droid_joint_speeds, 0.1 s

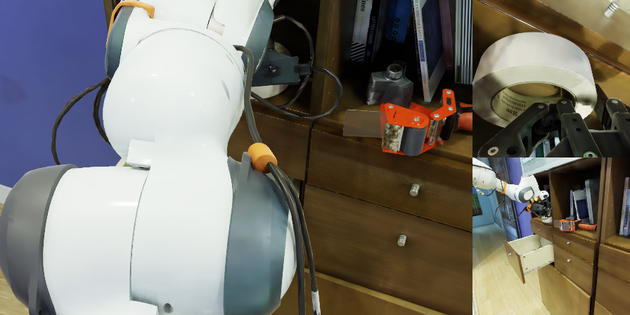R joints 16 9 -3 -105 12 143 -20, 699 179 377, 44 22 -87, -45 89 0, 23. Camera -158 -144 1062, 68 24 -70, 34 -94 0

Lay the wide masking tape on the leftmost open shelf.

[0.00, 0.01, 0.01, 0.01, 0.00, -0.01, 0.01, 1.00]
